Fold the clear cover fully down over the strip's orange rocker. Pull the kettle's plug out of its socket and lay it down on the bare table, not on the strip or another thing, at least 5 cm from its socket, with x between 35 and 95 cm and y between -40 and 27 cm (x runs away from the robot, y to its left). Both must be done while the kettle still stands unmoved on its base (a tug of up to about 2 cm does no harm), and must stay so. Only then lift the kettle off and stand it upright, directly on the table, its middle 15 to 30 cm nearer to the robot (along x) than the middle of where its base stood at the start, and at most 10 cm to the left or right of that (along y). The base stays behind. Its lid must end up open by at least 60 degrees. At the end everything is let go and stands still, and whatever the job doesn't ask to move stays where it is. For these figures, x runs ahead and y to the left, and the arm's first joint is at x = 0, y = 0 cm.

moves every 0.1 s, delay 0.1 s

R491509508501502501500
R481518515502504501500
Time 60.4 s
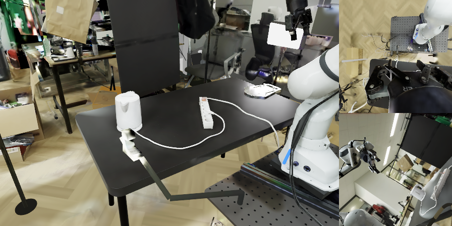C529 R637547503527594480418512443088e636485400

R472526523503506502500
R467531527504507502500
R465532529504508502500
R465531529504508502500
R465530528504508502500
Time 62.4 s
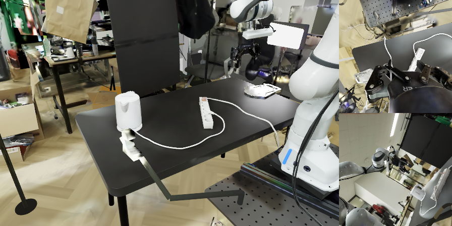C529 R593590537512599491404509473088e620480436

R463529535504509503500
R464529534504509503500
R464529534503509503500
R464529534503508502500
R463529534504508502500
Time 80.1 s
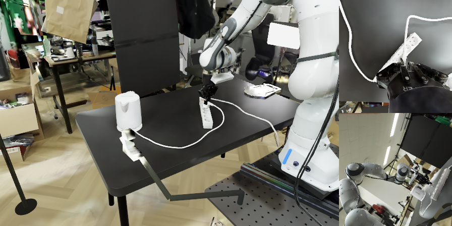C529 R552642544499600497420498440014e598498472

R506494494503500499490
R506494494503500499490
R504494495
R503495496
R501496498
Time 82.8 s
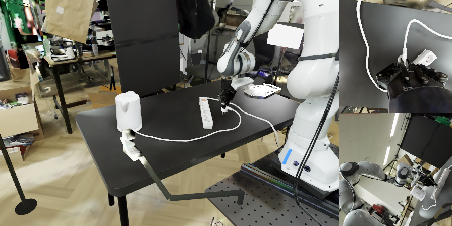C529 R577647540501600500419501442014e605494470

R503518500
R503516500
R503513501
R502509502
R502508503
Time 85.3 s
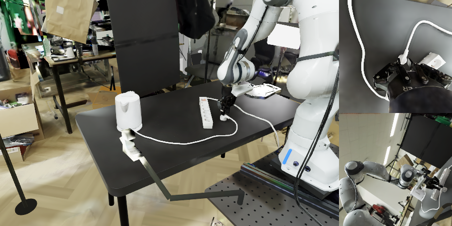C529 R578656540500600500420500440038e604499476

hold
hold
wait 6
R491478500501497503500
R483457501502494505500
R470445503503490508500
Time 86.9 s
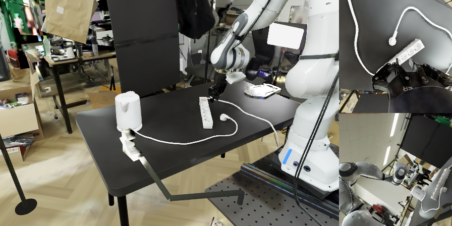C529 R559637543486599506431494428044e607492467

R459494502504488509500
R456495507504488509500
R467498509503492507500
R465500510503492508500
R461501511504491509500
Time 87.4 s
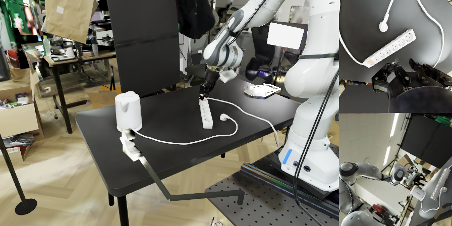C529 R545633541476597507442491419044e607492467

R454500511504490510500
R464502510503492508500
R463501511503492508500
R460501512504491509500
R454499512504490510500
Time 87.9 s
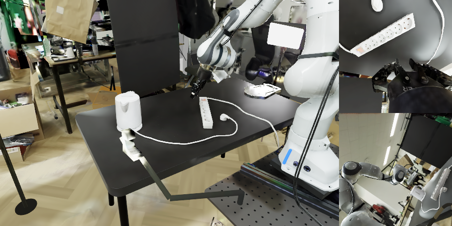C529 R531631543466594507452490413044e606495471

R463501511503492508500
R462501511503492509500
R459500512504492509500
R453499512504490511500
R462501510503493509500
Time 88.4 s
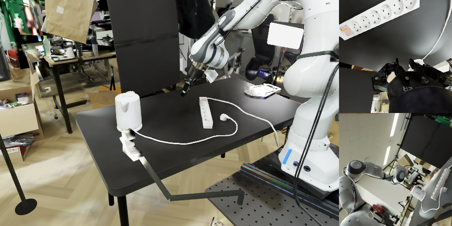C529 R517628544457590507464490407044e606499476

R461501511503492509500
R458500512503491509500
R452499512504490510500
R462500511503492509500
R460501511504492509500
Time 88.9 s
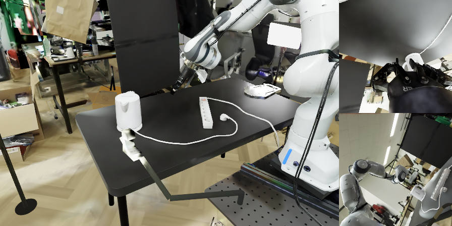C529 R502626545448585505476490403044e605504482

R458501512504491509500
R452500512505490510500
R461501511504492508500
R460502511504491509500
R456502511504490509500
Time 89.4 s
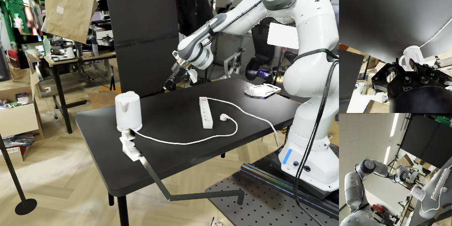C529 R488623547440580502487492401044e604511488

R452501510504489509500
R460503509503491508500
R463505508503492507500
R468505507503492506500
R471505506502493505500
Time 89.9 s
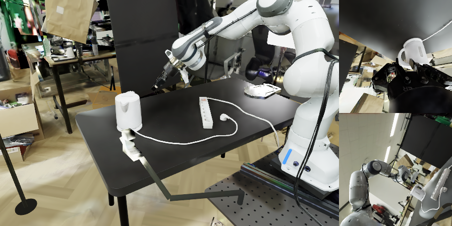C529 R475621549432573499497496400044e602520493

R474505505502493504500
R477505504502494503500
R480505504502495503500
R482506503502495503500
R484506503501496502500
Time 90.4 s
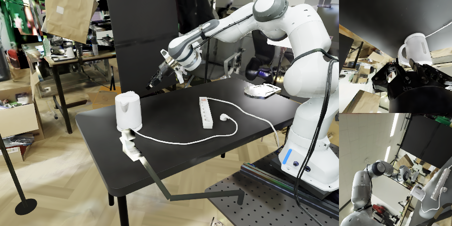C529 R468620550429570497502498400044e600525496

R485507503501496502500
R485507503501496502500
R488507502501496501500
R491507501501497501500
R493507501
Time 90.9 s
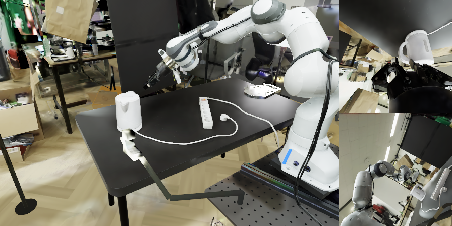C529 R464620551427568496505499400044e599528497

R495507501
R495508501
R496508501
R496507500
R497505500
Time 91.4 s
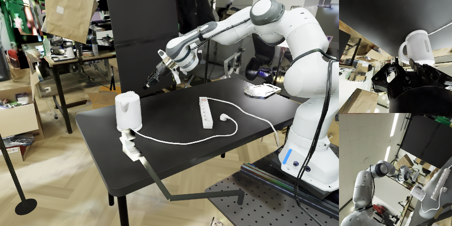C529 R463621551427568495506499400044e598529497

R498503500
hold
hold
hold
hold
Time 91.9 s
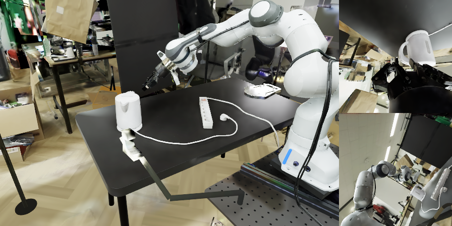C529 R462622551427568495507500400044e597531498

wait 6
R492510499
R482522499500502499500
R478526499
R471532501500503500500
R470532504500504501500
R473529508500505501500
R475526510500505501500
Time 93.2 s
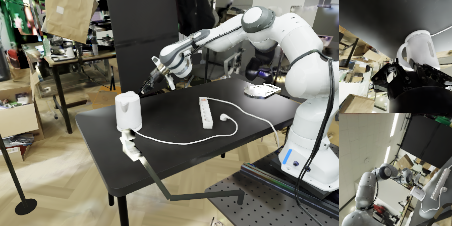C529 R455630548428569493509500400044e590536497

R478522511500505501500
R481518511500505501500
R484515510500505501500
R486513509500505501500
R490511509499504500500
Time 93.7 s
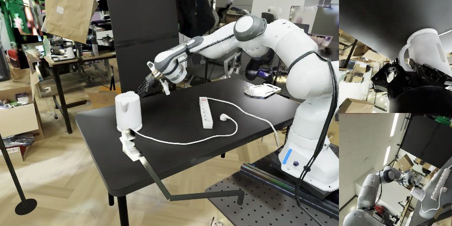C529 R449636548428569494508500400044e584544496

R491510508499504500500
R491511508499504500500
R491511506499504500500
R491512506499504500500
R493510506499503500500
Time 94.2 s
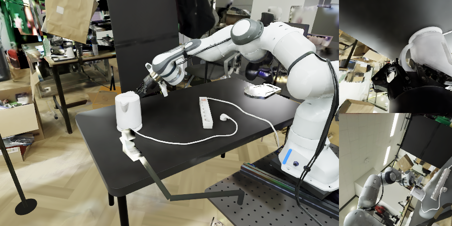C529 R446638549427568495507501400044e582547496

R495508506499503500500
R497506506499503500500
R498506506499503499500
R499505505499503499500
R499505504499503499500
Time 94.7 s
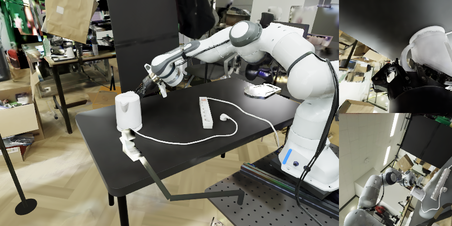C529 R445639549427568496507501400044e580549495

R499505503
R499504502
R499502502
hold
hold
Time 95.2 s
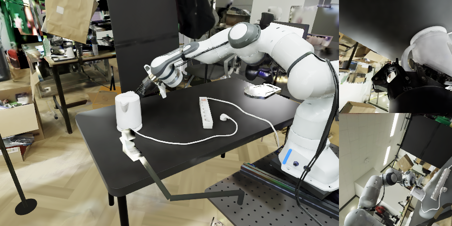C529 R445641550427569497505500400044e580550495

hold
hold
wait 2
R501500499500500500460
R501500499500500500460
R501500499500500500460
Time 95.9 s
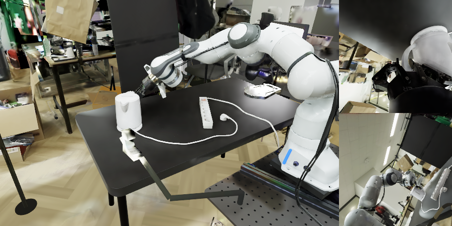C529 R445640550427569497504500400036e579550495

R501500500500500500469
R501500500500500500472
R501500500500500500472
R501500500500500500472
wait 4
R501496500
R501493500
R501486500
R501480500
R501472500
R501465499
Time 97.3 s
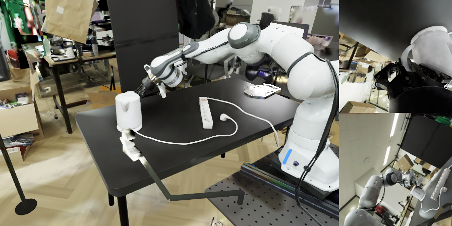C529 R445640550427569497504500400028e579550495

R501468498
R502473496
R502480494
R503485494
R502487494
